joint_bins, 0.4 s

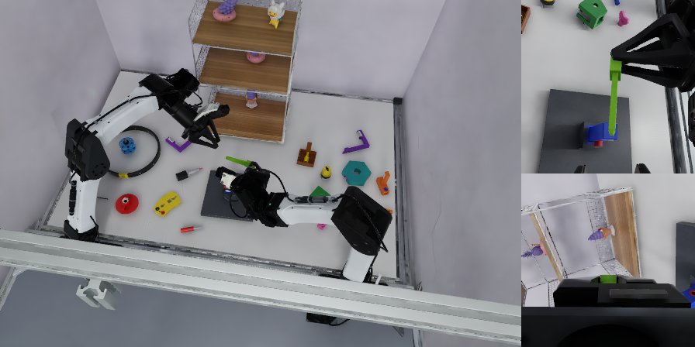R joints 69 94 53 10 52 -48, 274 -65 178, 92 20 -33, -37 20 -91, 17. L joints -33 116 115 -69 49 38, 308 53 235, -22 -73 -65, -94 -2 34, 28. Camera -390 -180 1202, 53 7 -84, 15 -99 1

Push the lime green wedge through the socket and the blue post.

128 128 128 128 128 128 0 127 133 132 128 131 129 74
